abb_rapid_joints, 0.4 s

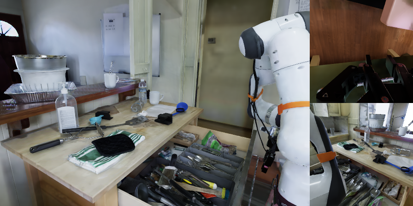R joints -17 25 -50 -147 52 138 -123, 139 -332 -134, 13 28 -95, -20 95 25, 33. Camera 26 629 430, 63 -73 -28, -75 -66 1
MoveAbsJ [-16.8,24.5,-50.1,-146.9,51.7,137.6,-123.4], vmax, fine, tool0;
g_MoveTo 32.9;

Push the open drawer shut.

MoveAbsJ [-17.1,25.1,-49.9,-146.2,51.7,137.5,-123.4], vmax, fine, tool0;
g_MoveTo 33.3;
